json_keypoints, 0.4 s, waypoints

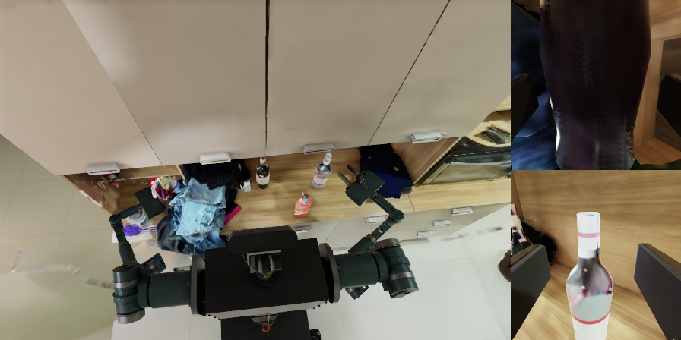R 465 -429 268, 82 57 -1, 57 -82 1, 56. L 542 431 77, 52 -81 -26, 84 54 0, 79. Camera -135 19 1393, 50 -3 -86, -10 -99 -2
{"right": {"points": [366.0, -497.2, 269.1, 443.4, -398.0, 268.1, 486.3, -460.2, 268.5]}, "left": {"points": [479.2, 528.4, 107.8, 583.7, 457.7, 76.9, 500.1, 404.0, 77.0]}}

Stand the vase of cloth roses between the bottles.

{"right": {"points": [367.2, -498.9, 265.1, 444.4, -399.5, 264.1, 487.4, -461.8, 264.4]}, "left": {"points": [480.9, 525.8, 107.3, 585.6, 455.1, 76.7, 501.4, 401.0, 77.1]}}
